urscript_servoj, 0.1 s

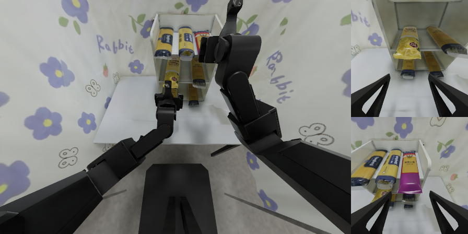R joints -38 11 35 -116 7 -37 89, 609 -121 397, 91 -3 -42, -3 -100 1, 82. L joints 18 -11 -52 104 1 50 -47, 569 49 201, 93 -4 -37, -5 -100 -1, 83. Torso joints 40. Base. Camera 218 26 587, 50 -1 -87, -1 -100 1
servoj([-0.6716, 0.1979, 0.6175, -2.0246, 0.1216, -0.6451, 1.5489]) # right
rq_move(45) # right
servoj([0.3060, -0.1869, -0.9142, 1.8098, 0.0207, 0.8801, -0.8181]) # left
rq_move(43) # left
set_torso([0.040])
set_base([0.000, 0.000, 0.0000])

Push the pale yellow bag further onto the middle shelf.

servoj([-0.6705, 0.1963, 0.6154, -2.0344, 0.1237, -0.6447, 1.5494]) # right
rq_move(41) # right
servoj([0.3018, -0.1881, -0.9171, 1.8124, 0.0186, 0.8813, -0.8181]) # left
rq_move(40) # left
set_base([0.000, 0.000, -0.0005])
